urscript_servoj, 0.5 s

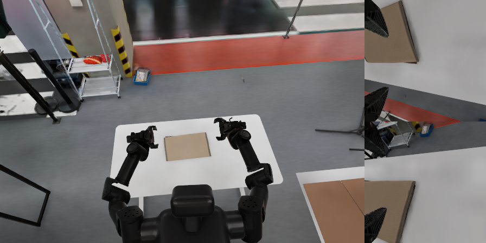R joints -48 -30 30 -64 -151 0 -67, 656 -234 147, 41 36 -84, -89 -5 -46, 94. L joints -44 31 -36 -82 152 -19 65, 634 163 145, 44 -38 -81, 89 4 46, 94. Camera -103 33 1392, 57 -3 -82, -8 -100 -1
servoj([-0.8452, -0.5318, 0.5311, -1.1247, -2.6323, 0.0055, -1.1621]) # right
rq_move(0) # right
servoj([-0.7704, 0.5360, -0.6253, -1.4256, 2.6565, -0.3363, 1.1286]) # left
rq_move(1) # left

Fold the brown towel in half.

servoj([-0.8455, -0.5321, 0.5362, -1.1218, -2.6386, 0.0064, -1.1629]) # right
servoj([-0.7681, 0.5360, -0.6243, -1.4261, 2.6576, -0.3368, 1.1285]) # left
